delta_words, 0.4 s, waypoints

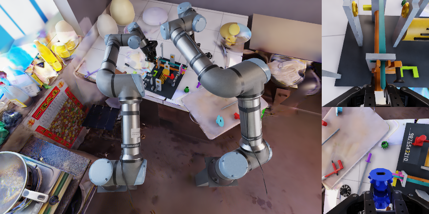R 178 856 822, 22 96 -19, -94 26 21, 31. L -63 1020 928, 44 88 -19, -42 1 -91, 18. Camera 1068, -2 89 47, 100 2 0

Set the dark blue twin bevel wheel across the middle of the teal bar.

R left 129 down 19 away 50 tipaway 25 cw 8 tipleft 6 close 31 L tipaway 0 close 18
